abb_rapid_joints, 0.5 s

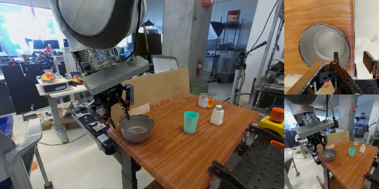R joints 27 40 1 -97 -19 127 40, 585 263 83, 0 -27 -96, -1 96 -27, 46. Camera 255 423 294, 76 -56 -33, -59 -81 -1
MoveAbsJ [27.1,39.7,1.4,-96.6,-18.7,127.4,40.2], vmax, fine, tool0;
g_MoveTo 46.5;

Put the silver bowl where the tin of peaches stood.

MoveAbsJ [27.2,39.9,1.3,-96.4,-18.8,127.8,40.0], vmax, fine, tool0;
